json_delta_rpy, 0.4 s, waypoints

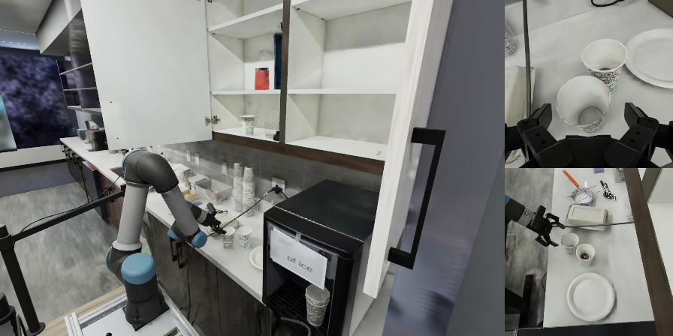R 506 121 153, 72 -16 -67, -34 -93 -14, 85. Camera -248 -848 890, 69 66 -29, 69 -72 0

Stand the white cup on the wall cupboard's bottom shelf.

{"arm": {"position": {"x": -8.4, "y": 13.7, "z": -37.8}, "rotation": {"roll": -8.2, "pitch": -7.3, "yaw": 3.4}}}
